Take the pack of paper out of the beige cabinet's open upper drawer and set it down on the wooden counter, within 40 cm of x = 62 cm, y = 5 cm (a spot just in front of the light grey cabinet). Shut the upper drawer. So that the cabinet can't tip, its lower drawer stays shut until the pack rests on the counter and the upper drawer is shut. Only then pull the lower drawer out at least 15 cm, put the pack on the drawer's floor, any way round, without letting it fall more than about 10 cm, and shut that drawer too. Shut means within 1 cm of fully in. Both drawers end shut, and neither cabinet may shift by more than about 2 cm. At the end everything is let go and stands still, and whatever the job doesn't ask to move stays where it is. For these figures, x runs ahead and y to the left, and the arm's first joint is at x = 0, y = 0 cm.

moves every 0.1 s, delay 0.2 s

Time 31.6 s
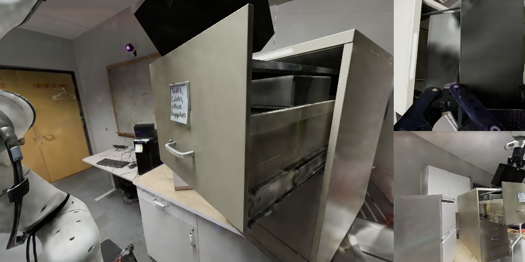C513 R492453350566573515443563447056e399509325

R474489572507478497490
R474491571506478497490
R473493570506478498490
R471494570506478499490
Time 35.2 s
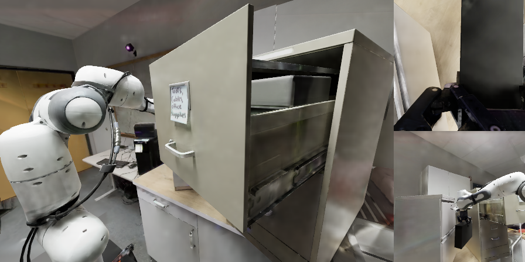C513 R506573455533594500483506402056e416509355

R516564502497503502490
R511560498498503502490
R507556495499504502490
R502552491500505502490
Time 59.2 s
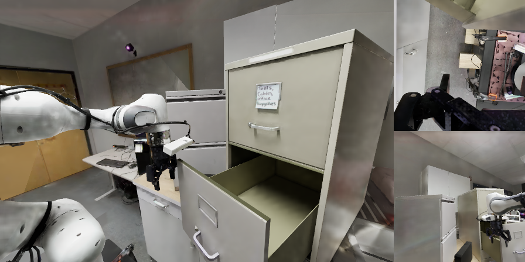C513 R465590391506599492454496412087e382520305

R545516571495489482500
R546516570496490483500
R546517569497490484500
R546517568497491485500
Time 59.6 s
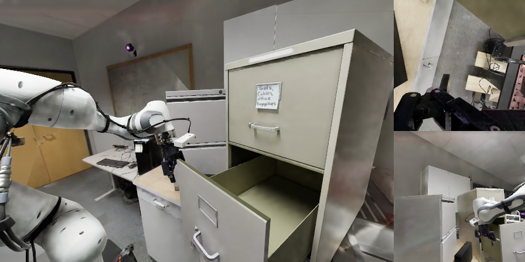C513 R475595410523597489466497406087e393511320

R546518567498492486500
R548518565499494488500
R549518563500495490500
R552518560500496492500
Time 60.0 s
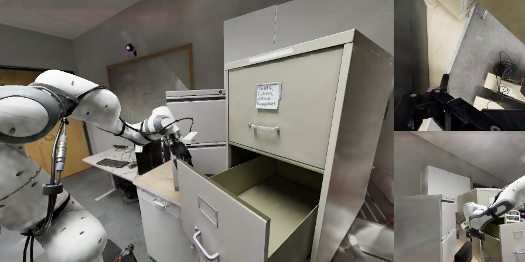C513 R487599428537592489476498403087e403507336

R554518557500497493500
R555519554501499495500
R555519552501499495500
R549517545501500496500
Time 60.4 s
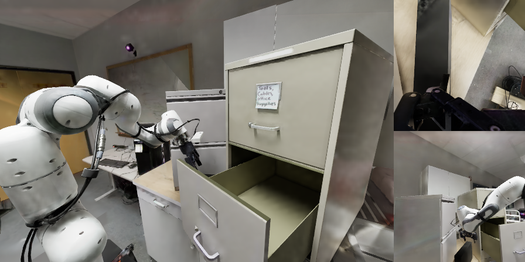C513 R499604443543590490481498402087e413508352

R542515539501499496500
R530510528501499497500
R520505518502499497500
R513502510502499497500
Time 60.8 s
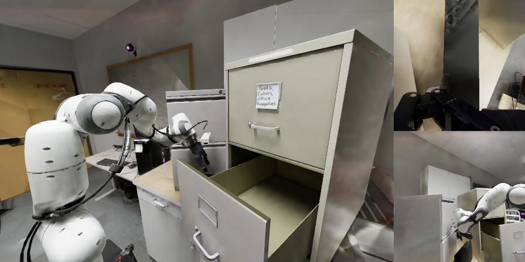C513 R512609455544589489480498402087e422512364

R509500506502499497500
R508500504502499497500
R507501503
R506502503
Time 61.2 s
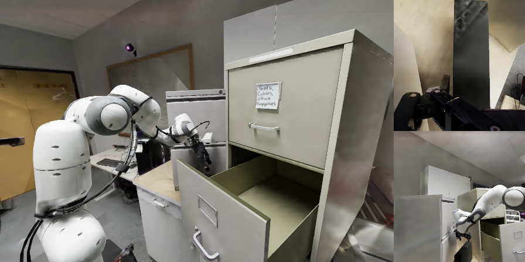C513 R513609457545589490481498402087e424513367

R503503502
R500503501
R498502501
R497501500
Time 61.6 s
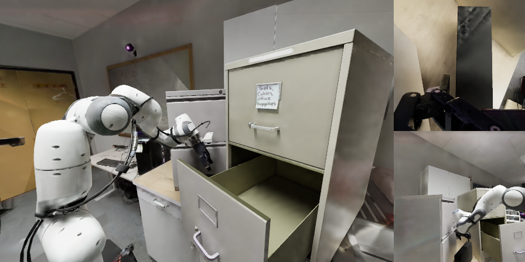C513 R516609458547588491481500402087e424513367

R497500499
R498500499
R499500498
R499500498
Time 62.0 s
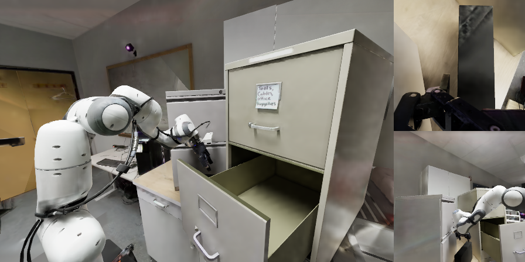C513 R515609458547588491481500402087e425514368

R499500498
R499500498
R499499499
hold
R499498499
R499498499
R499498499
R499498499
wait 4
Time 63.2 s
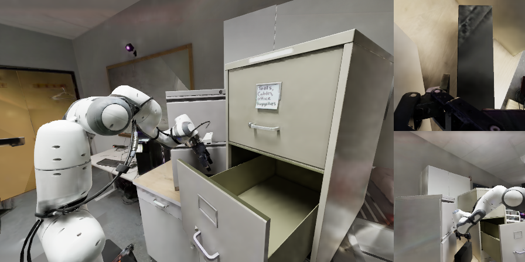C513 R515609458547588491481500402087e424514367

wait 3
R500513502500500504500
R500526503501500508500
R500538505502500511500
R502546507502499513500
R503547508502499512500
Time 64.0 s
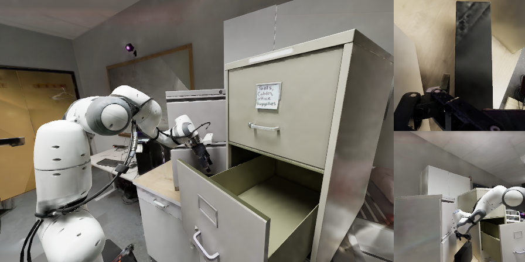C513 R514611457544589491480500402087e425514368

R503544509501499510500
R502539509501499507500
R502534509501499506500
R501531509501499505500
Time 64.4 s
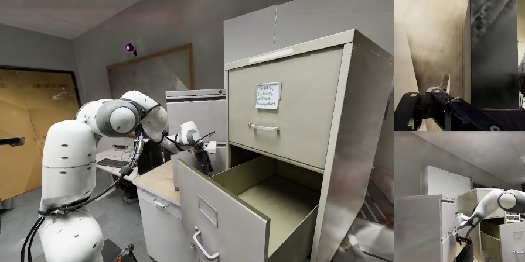C513 R515624457536593492480500402087e429516371

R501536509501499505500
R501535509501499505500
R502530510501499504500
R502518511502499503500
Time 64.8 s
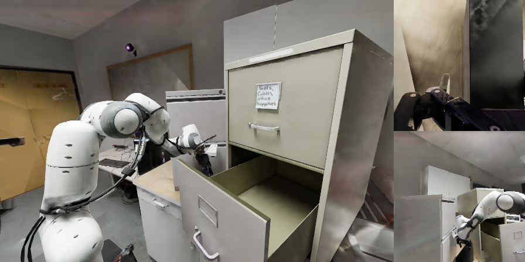C513 R514629457534594492480499402087e431517372

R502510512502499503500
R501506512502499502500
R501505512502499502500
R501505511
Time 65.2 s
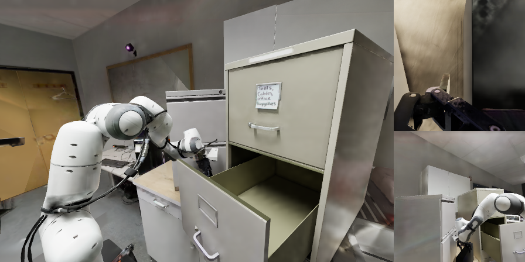C513 R515633456532594492480498402087e432519374

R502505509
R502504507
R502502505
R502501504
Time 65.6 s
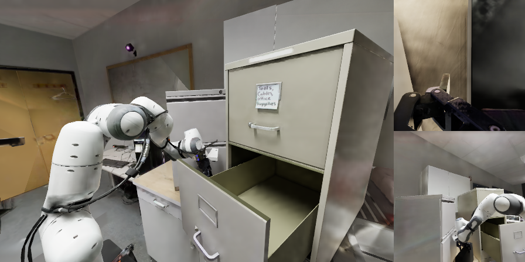C513 R514634458531595494481500402087e433519375

hold
hold
hold
R500500498
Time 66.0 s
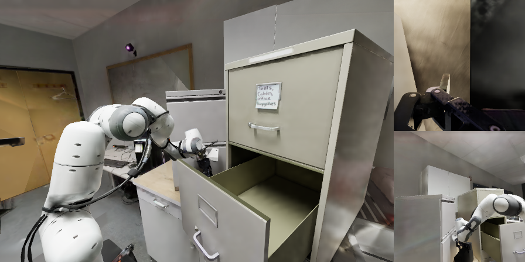C513 R515635460531595494481500402087e434520376

R500500498
R500499498
R500499498
R500499498
R500499498
R500499498
R500499498
R500499498
R500499498
R500499498
R495499494
R490499491
R485499487
R481499484500499500500
R478498482
R476497482
R480496486
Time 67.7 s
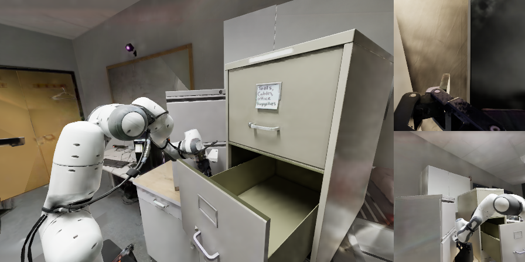C513 R513635458530595493481499402087e433519375

R484496490
R488495492
R491495493
R494495493
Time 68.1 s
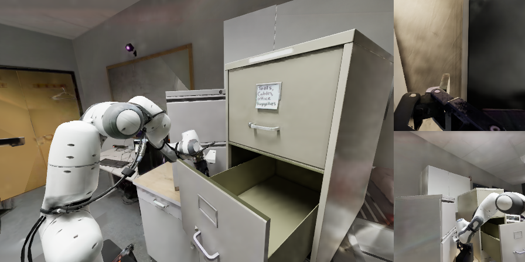C513 R510636456529595494483499402087e431518373

R497496495
R499498497
hold
hold
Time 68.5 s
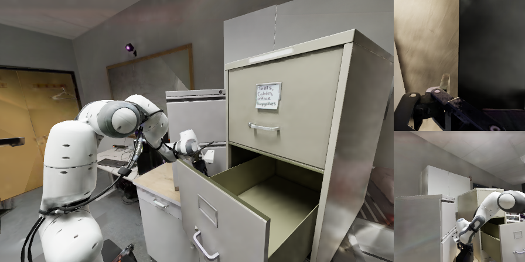C513 R508635454530595494482500402087e429516371

R501501502
R501501502
R501501502
R502501502
R502501502
R502501502
R502501502
R502501502
R502501502
R502501502
R502501502
R502501502
R501501501
hold
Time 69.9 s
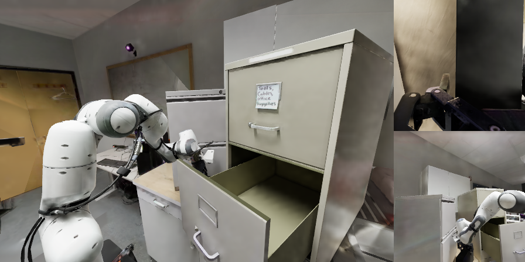C513 R507634454531595494482500402087e429516370

hold
hold
hold
R500499500500500500460
R500499500500500500460
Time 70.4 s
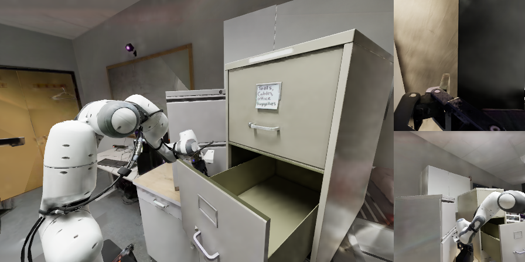C513 R508635454531595494482500402087e429516371

R500500499500500500460
R500500499500500500460
R500500498499500500460
R500501497499500500460
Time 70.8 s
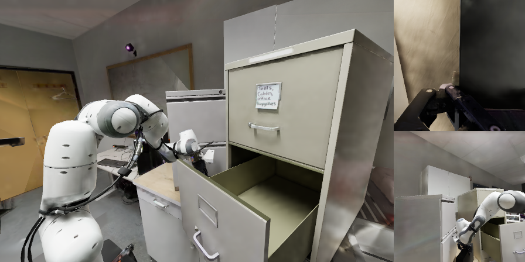C513 R508634454531595495482500402063e429516371

R500502497499500500460
R500502497499500500460
R500502497499500500460
R500502497499500500460
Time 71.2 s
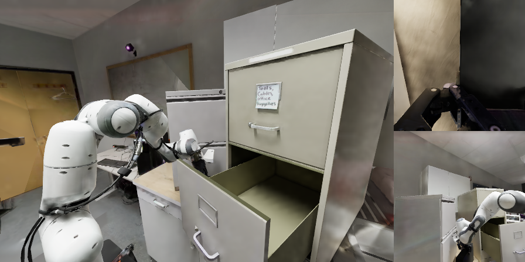C513 R508634455531595495482500402058e429516371

R500502497
R500502497
R500502497
R500502497
R500490497
R500477497
R496459495
R493441493
R487420490
R483401489
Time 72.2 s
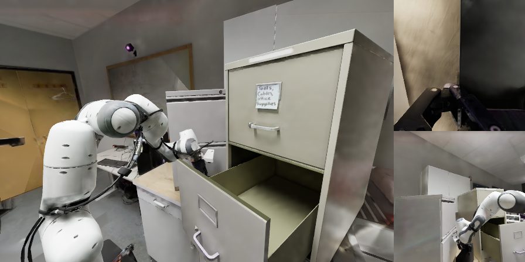C513 R507634454530595493482499402057e428516370

R480389486502498499490
R476385484502498498490
R474388482502498499490
R473392481502498499490
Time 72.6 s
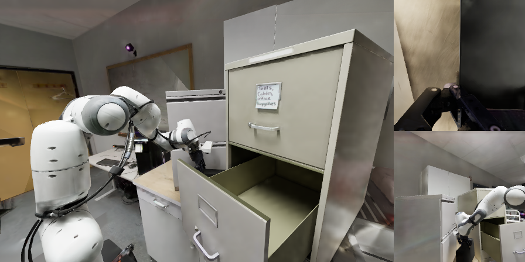C513 R504617452529595492481497402057e423512364

R473395482503498499490
R473397483503498499490
R473397483503497499490
R473397484503497499490
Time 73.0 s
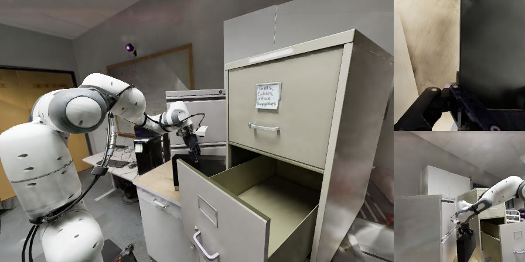C513 R497593447530595491480497402057e414508353

R474397483503498499490
R475398481503498499490
R478399477503499500490
R481400473503500500490
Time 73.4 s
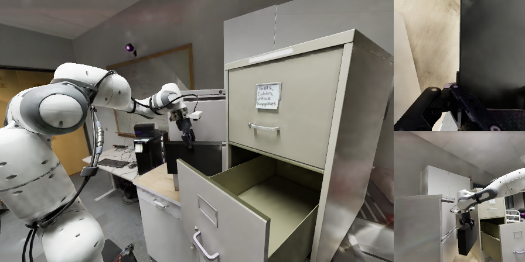C513 R491571443530595491480497402057e407507346

R487405464503503500490
R492409458503506499490
R504424447503509499490
R514436438503513499490
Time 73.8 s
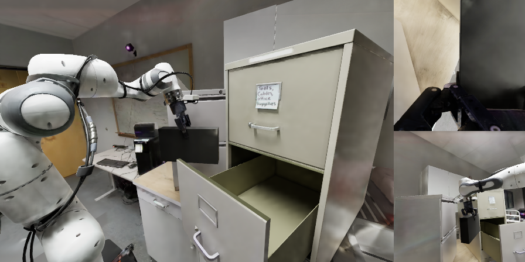C513 R486550435530595489476497403057e404507342

R525453431503515499490
R530464428503517498490
R533474429503518497490
R533479431503519497490
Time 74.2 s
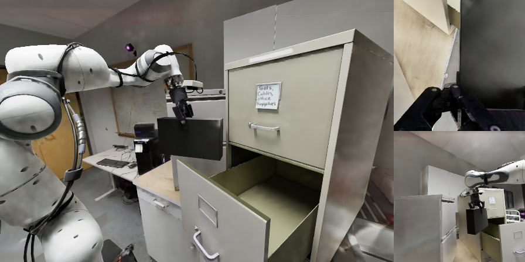C513 R490538418526595486462496408057e402507338

R532486434502518496490
R531490435502518496490
R531494437502518496490
R532496439502517496490
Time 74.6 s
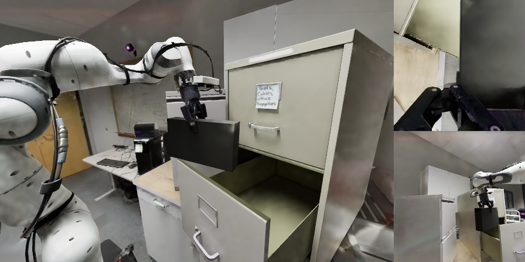C513 R502538398522595480444496417057e402507335

R534497441502517495490
R537497444503517494490
R537497448502516494490
R537497451502515494490
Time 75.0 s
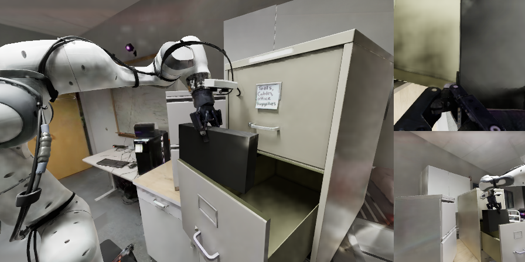C513 R511543379517595475429494430057e403507334

R531493461502512494490
R526490470502509494490
R517485484501505494490
R510480494501502494490
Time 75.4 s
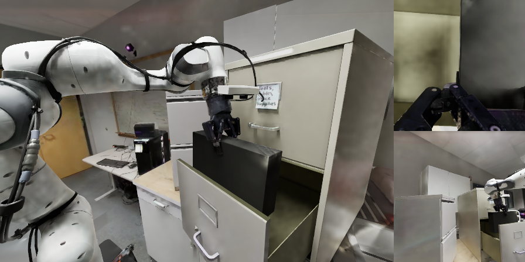C513 R521548364513595473418495443057e405507335

R506477500501500494490
R504475501502499494490
R504475501502498495490
R504475501502498495490
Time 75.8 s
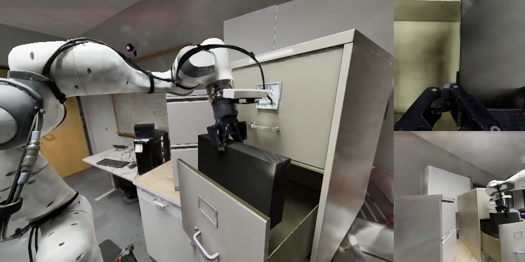C513 R523550361512595472416495447057e406507335

R503477500502498495490
R501482500501498496490
R499489500
R499497500
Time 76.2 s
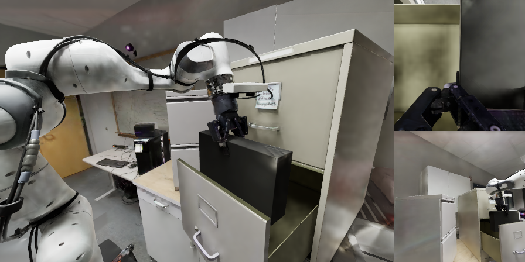C513 R525545361516595473415499447057e406507335

R499502500
R500504499
R500505499
R500505499
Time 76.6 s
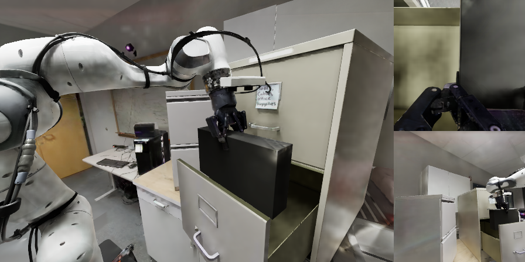C513 R524542361518595474416501445057e405507334

R500504499
R500503499
hold
hold
